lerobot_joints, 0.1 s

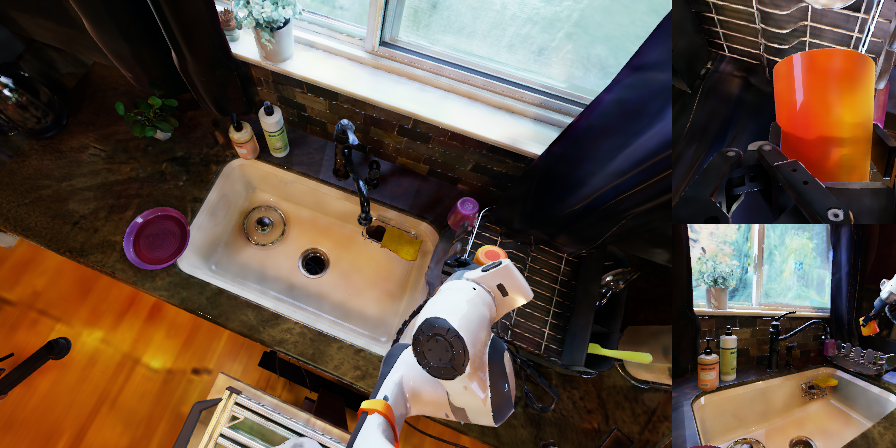R joints -37 -11 13 -144 -55 179 26, 564 -179 261, 63 -33 -71, 6 93 -37, 65. Camera 306 55 912, 31 13 -94, 41 -91 1
{"j1.pos": -36.6, "j2.pos": -10.7, "j3.pos": 12.7, "j4.pos": -144.5, "j5.pos": -54.8, "j6.pos": 179.2, "j7.pos": 25.6, "grip.pos": 72}

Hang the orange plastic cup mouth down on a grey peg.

{"j1.pos": -48.3, "j2.pos": -8.8, "j3.pos": 24.4, "j4.pos": -139.8, "j5.pos": -74.5, "j6.pos": 181.5, "j7.pos": 53.6, "grip.pos": 27}
